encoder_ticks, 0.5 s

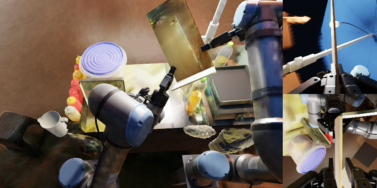R joints -98 -84 -83 -124 146 121, 388 -266 510, -9 85 -52, -59 38 71, 22. L joints -129 -127 -114 105 92 -87, 359 -151 427, 58 -42 70, -59 38 71, 5. Camera -85 -7 984, 51 0 -86, -5 -100 -2
934,1093,1106,635,3708,3419,22,579,606,746,3247,3097,1063,5

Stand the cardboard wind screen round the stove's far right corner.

937,1098,1096,646,3715,3426,0,579,606,746,3247,3097,1063,0
